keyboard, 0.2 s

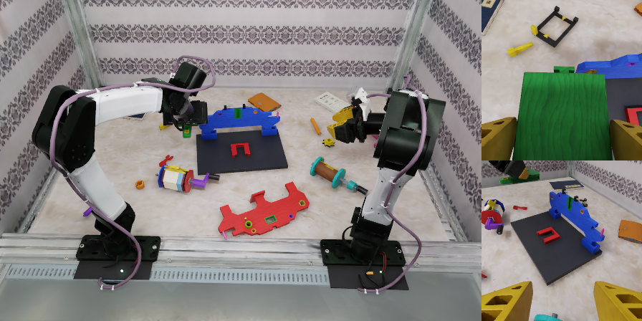R 252 629 811, -85 31 43, 45 -2 89, 44. L -153 655 876, -1 72 70, 100 -3 4, 66. Camera 820, 0 69 73, 100 0 0

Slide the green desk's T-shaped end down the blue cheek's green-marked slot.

L> d22 r5 w7 x41
